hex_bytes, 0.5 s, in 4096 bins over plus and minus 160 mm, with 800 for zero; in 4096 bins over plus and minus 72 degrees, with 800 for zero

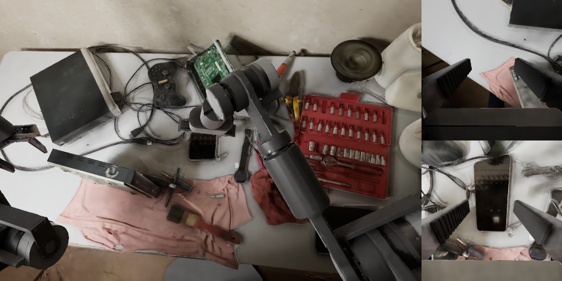R -76 687 280, -17 96 24, 98 19 -8, 75. L -497 595 186, -1 99 -13, 81 8 59, 74. Camera 734, -8 93 35, 100 9 0

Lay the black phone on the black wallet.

7B27EC95C8008007FB00D80080080080080080001A
